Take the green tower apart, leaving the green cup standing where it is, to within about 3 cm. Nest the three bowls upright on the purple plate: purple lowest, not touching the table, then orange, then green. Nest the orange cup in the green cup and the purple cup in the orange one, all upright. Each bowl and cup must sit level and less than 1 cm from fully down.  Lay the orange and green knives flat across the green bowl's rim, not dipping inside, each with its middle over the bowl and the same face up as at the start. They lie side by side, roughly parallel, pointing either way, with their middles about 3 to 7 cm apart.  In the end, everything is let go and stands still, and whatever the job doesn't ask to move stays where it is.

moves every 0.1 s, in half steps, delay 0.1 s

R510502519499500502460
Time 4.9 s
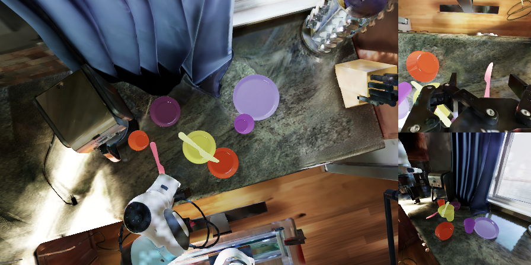C586 R477777216515599503405515474088e532677119

R518506535499502502460
R538512576499504508460
R555516615498504510460
R566520650498506516467
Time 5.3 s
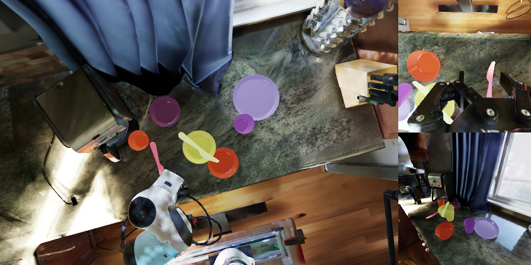C586 R480778220513599502404513476060e532676122

R567524670496508520478
R556526680495508524488
R545528687494510526500
R522528690492510529500
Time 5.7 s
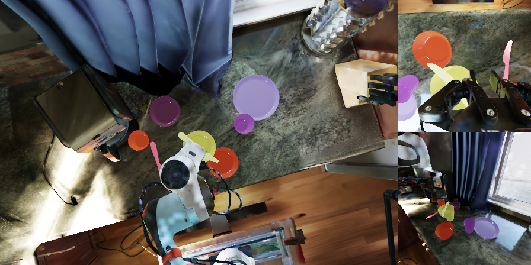C586 R491782241504600501402504481032e530675136

R505528694494512530500
R486530693496512531500
R474534692497510529500
R461552674498508527500
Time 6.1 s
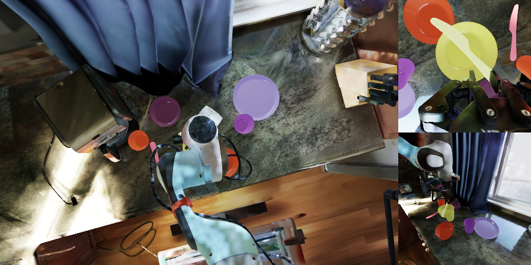C586 R494786265490599499401490489032e527678158

R457568658498508525500
R457584623499506519500
R460592594500504517500
R465578564501502513500
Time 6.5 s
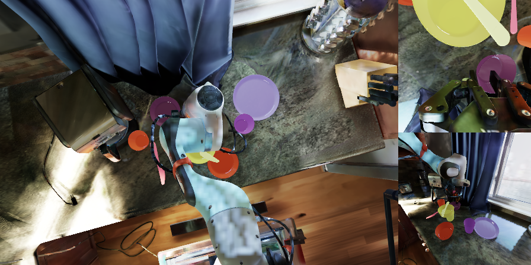C586 R489797284479598497402479495032e525685177

R471560544503500510500
R481530531503500508500
R486506524504498506500
R492492520504498506500
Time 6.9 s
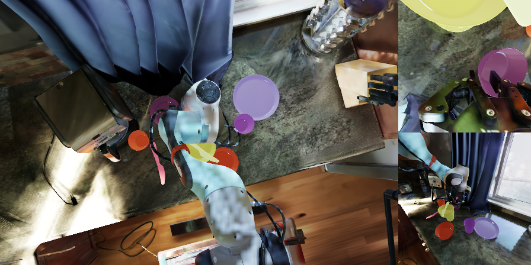C586 R486807288477597497403477496032e523691186

R492488519504498506500
R493488517504498506500
R494490515504498506500
R497494512
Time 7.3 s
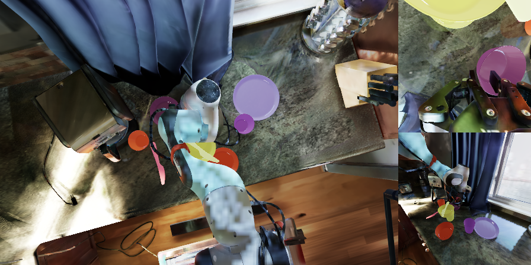C586 R485807289476597497403476496032e523691186

R499498508
R500500504
hold
hold
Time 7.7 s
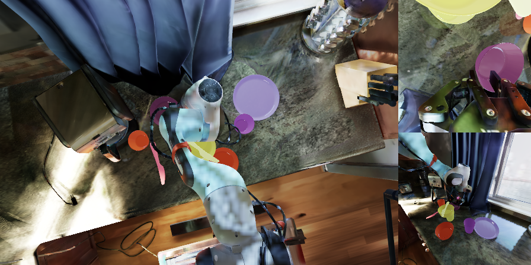C586 R485806291474597498404474495032e524691186

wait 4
R494522504
R485542509
R482556508
R480562507
R483556504
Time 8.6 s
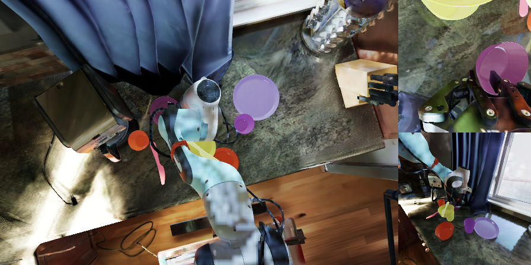C586 R483811291474597499404474495032e523693189

R484546502
R488526502
R490510503
R495502502501500498468
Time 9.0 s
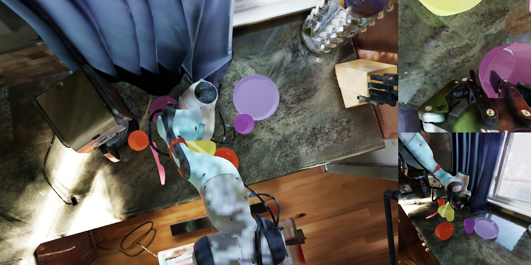C586 R482818292474596498404474495032e522696192

R495498502501500498468
R496498500501500498471
R496500498501500498482
R496500498501500498492
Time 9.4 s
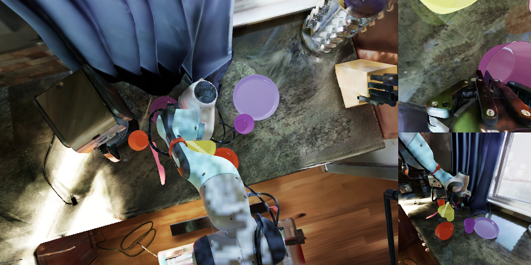C586 R482818292474596498404474495008e522697192

hold
hold
R504500500
R505480498
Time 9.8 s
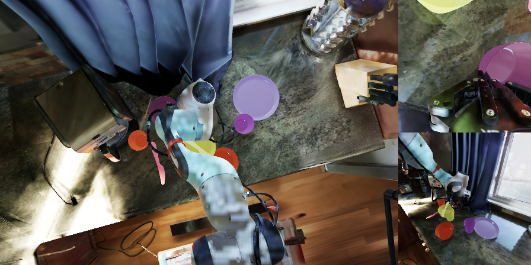C586 R481818292474597499404474494002e522696192

R505460498
R503430497
R501402492
R501402487
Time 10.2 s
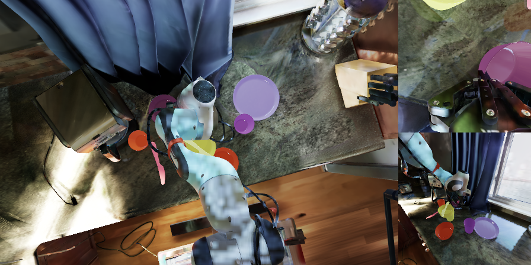C586 R481815294474597500404474494002e522696191

R502412484
R506442481
R508468481494502498498
R508486481493502497498
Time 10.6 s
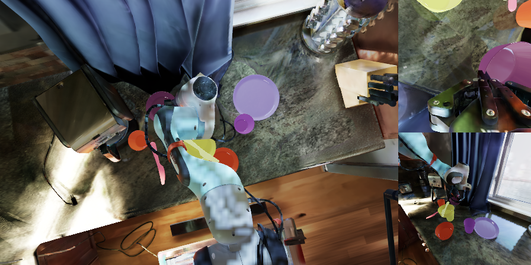C586 R480803294473596501404473494002e523692187

R507494483493502497498
R507494483494500498498
R506492485
R506492490
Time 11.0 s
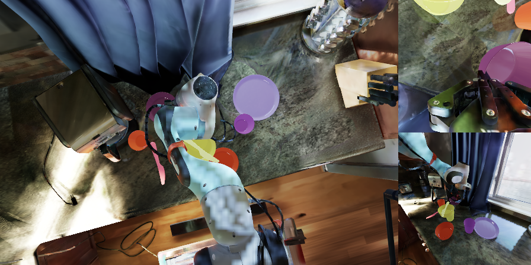C586 R480803293473596500404473494002e523692187

R506492491
R506492496
R505494498
R504498500
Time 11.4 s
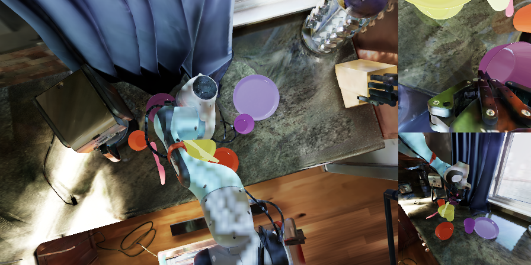C586 R481802292474596498404473495002e523691186

hold
hold
hold
hold
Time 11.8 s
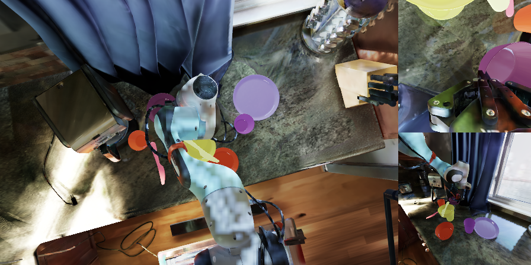C586 R481802292474597498404474495002e523691186

hold
R498502499
R498502499
R498502499
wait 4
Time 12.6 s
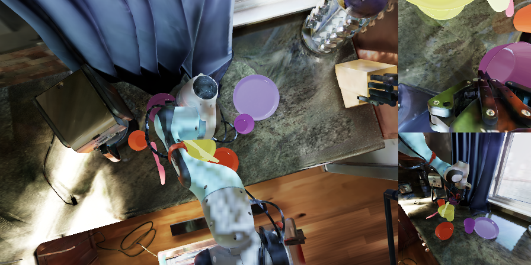C586 R481802292474596498404474495002e523691186

R523500503
R545496505
R594488514
R632478519
R665470524
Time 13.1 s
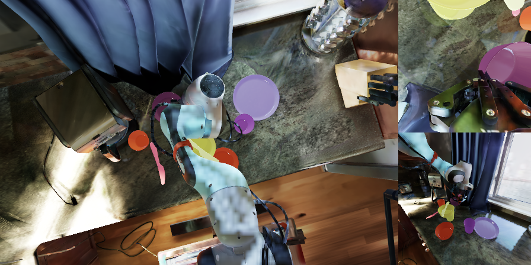C586 R489802293474597498404474496002e525691186

R679462527
R680458530
R675458532
R670460534
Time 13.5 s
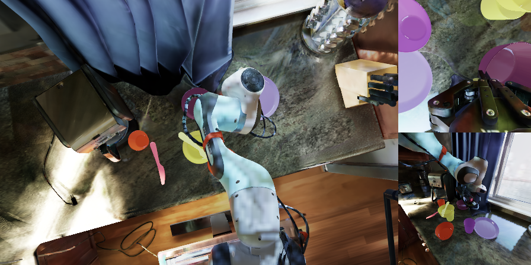C586 R517798296475597498403475497002e533691186

R668462538
R668472543
R671482548
R660506548
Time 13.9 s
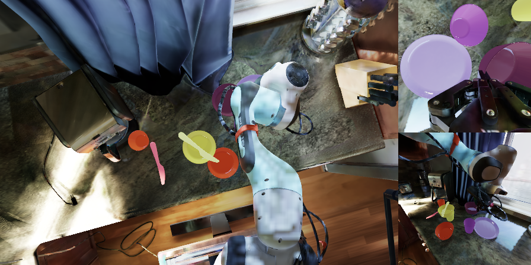C586 R544792299474597499403474497002e540692187

R650524550
R617554547
R588574544502494501498
R550578537502494501498
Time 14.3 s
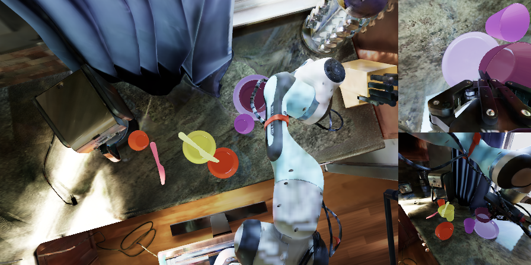C586 R567795301474597498403474498002e547698193

R523572533502494501498
R508544533504494500498
R502520533507496499498
R501502530507496499498
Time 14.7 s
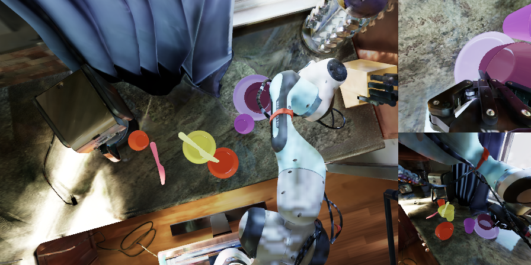C586 R572806302473596496404473498002e551704198

R499496528507496499498
R498496527507496499498
R498500525507496499498
R497502523504496500498
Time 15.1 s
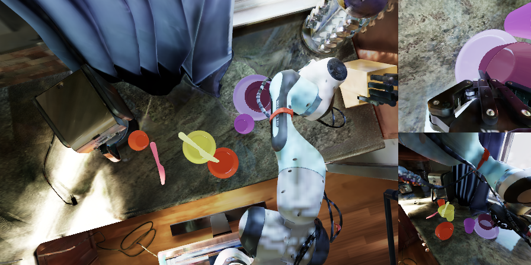C586 R572805303474596496404474497002e551704198

R498504516
R500504511
R500504504
hold
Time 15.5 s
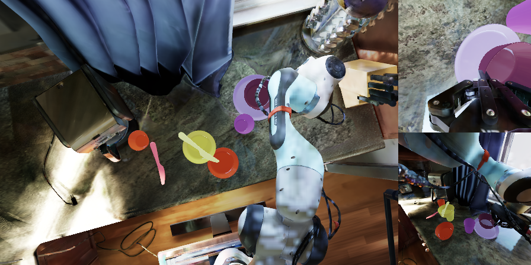C586 R572805306474597498403474495002e550706199

hold
R499496497
R499496497
R497498497
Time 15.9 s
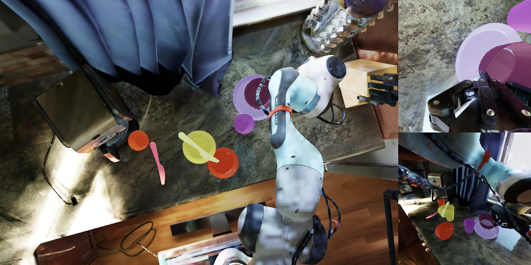C586 R572806306474597498404474495002e550706200

R497498497
R498498495
R500498496
R500498496
R501518498
R502536501
R502550501
R501560503
R502558505
R502552505
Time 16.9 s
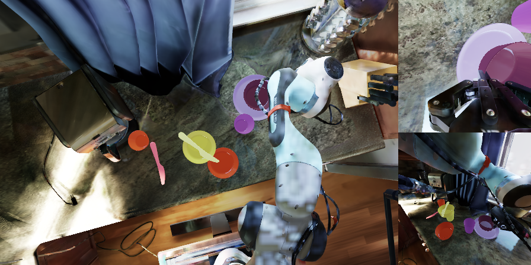C586 R572811306474596497404474495002e551708201

R500536504
R500520504
R498510504504500500518
R498506504504500500518
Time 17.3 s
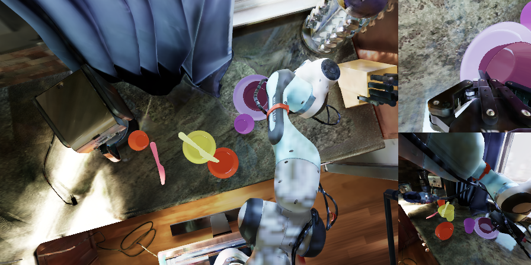C586 R572816306474596496404474495002e551710203

R498506504504500500516
R497506501503500499506
R503484499
R507460499
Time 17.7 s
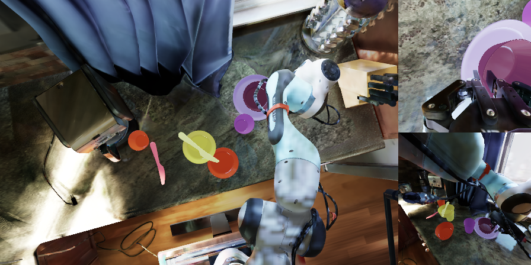C586 R572817307474597498404474495020e551710202

R516430498
R522404494
R512402466
R501410440497498501500
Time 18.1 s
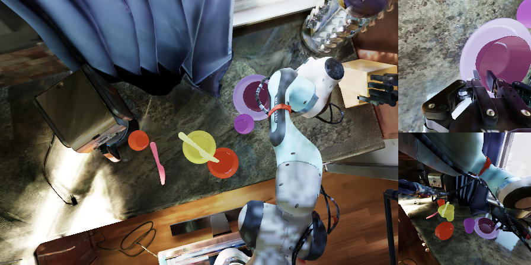C586 R573809308474597500404474494020e551707200

R470432393496494500512
R444452352494490500512
R422468321494488500510
R408476307497486497500
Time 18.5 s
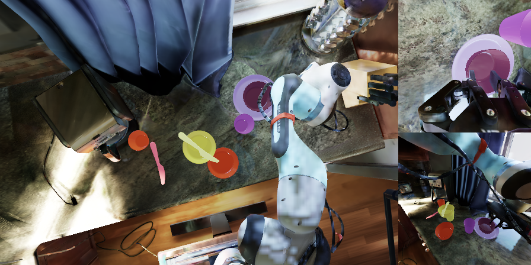C586 R570800298473596499404473492032e548698192

R402482300500484496500
R402484296500482494500
R405490297500484494500
R410496302500484494500
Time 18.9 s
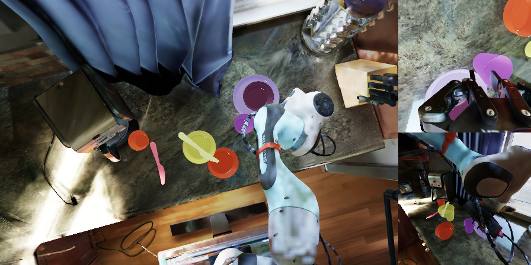C586 R557798277472596496405471487032e542685176

R421514328503488493500
R433528352503490493500
R452538396503492493500
R467542433502494494500
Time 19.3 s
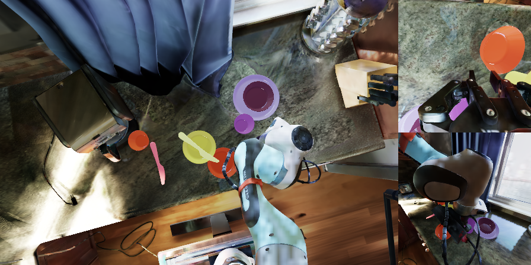C586 R543801251473596493406472481032e536677156

R484526465
R495512485
hold
R500494500
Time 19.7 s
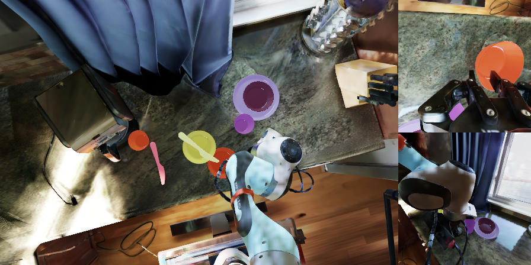C586 R540806244475596493406474479032e534676152

R499492502
R499492502
R500492500
R500494500
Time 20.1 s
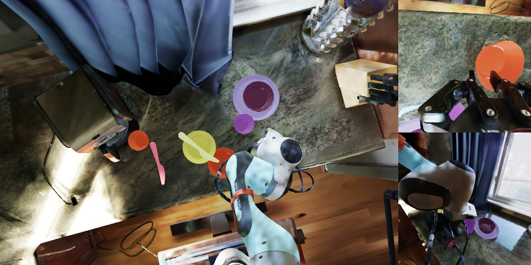C586 R540806244475597493406474479032e534676152

hold
hold
hold
hold
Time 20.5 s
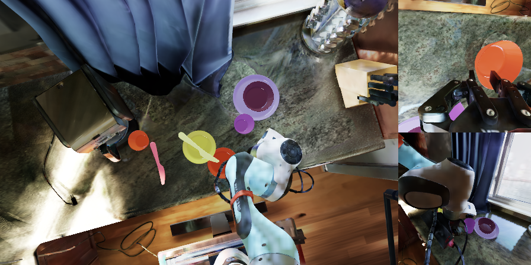C586 R540805244475597494406474478032e534676151

hold
R496524500
R489548500
R485564500
R480574501
R481568503
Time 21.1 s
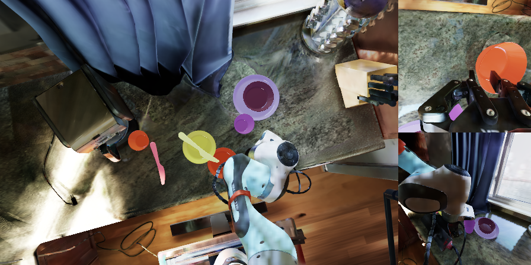C586 R539810243476597495406475478032e534676153

R484560507
R488540508
R493524508
R494514509499500502468
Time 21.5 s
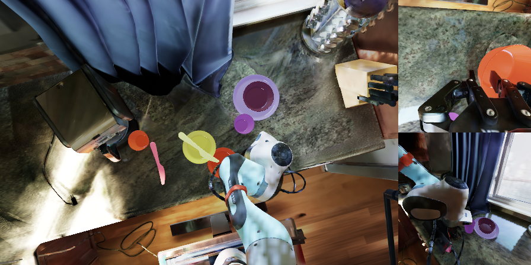C586 R537817243476597494406475478032e535677157

R494508509501500503468
R494508509501500503470
R495508507499500502481
R496508505499500502491
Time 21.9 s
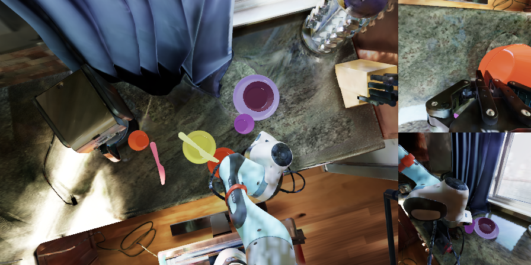C586 R537817243475597495406475478006e535677158

R498508506
R498508506
R498508504
R501494503
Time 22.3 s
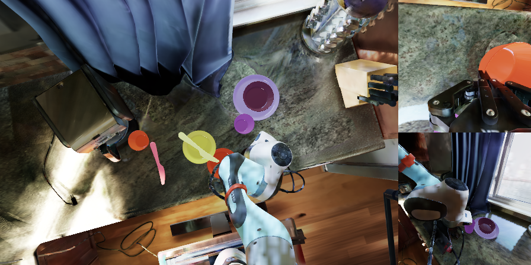C586 R536817243475597495406474478002e535677158

R504482502
R520470498
R539458490
R547454487
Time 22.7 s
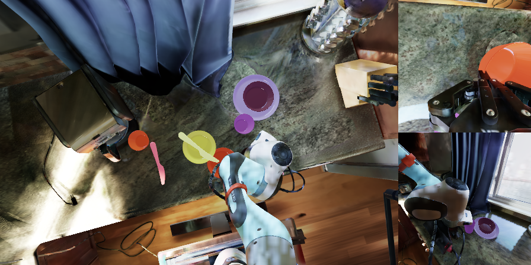C586 R537817244475597495406474478002e535677158

R549452481
R536456480
R525464482
R516470483
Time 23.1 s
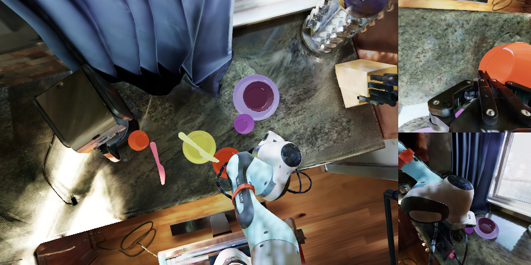C586 R542815244474596496406474479002e536677157

R513474484
R513474484
R513474484
R512476487
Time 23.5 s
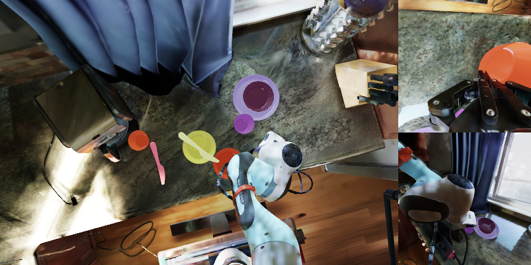C586 R542813243474596495406473478002e536677156

R507482492
R502490494
hold
R496504498
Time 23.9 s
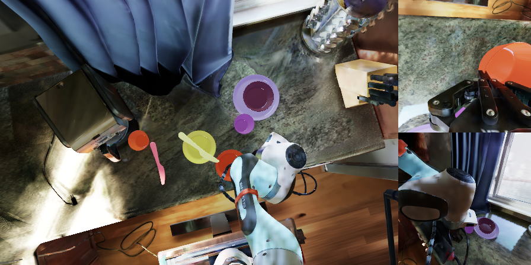C586 R544810242474596494406474477002e535676153

R496506498
R498506499
R501506498
R501506498
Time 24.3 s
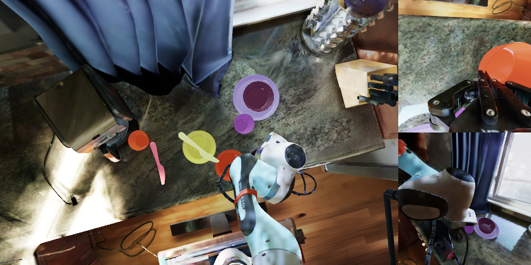C586 R543810242474597494406474477002e535676153

R502506501
R501504503
R501504503
R501504503
R510482508
R516458513
R552426536
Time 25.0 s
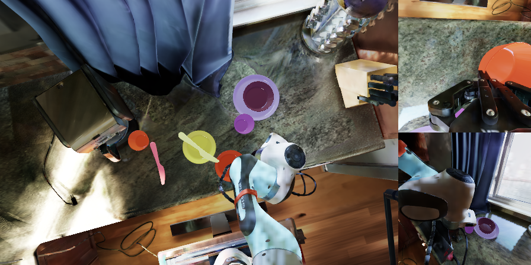C586 R544810241475597494406474478002e535676153

R581398555
R616386575
R637388588
R634398606
